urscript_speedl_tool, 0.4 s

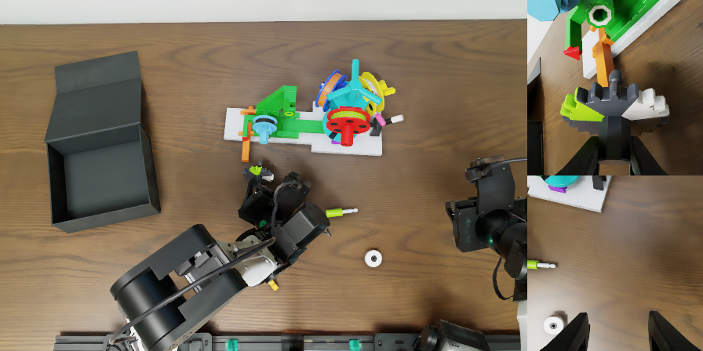R 310 701 191, -11 81 57, 98 0 19, 36. L -28 863 279, -25 47 85, 65 73 -21, 17. Camera 915, -2 94 33, 100 2 0

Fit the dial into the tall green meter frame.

speedl(in_tool([0.000, 0.000, 0.000, 0.00, 0.00, 0.00]), a=5) # right
rq_move(155) # right
speedl(in_tool([0.021, 0.018, 0.030, 0.05, 0.06, -0.08]), a=5) # left
rq_move(255) # left
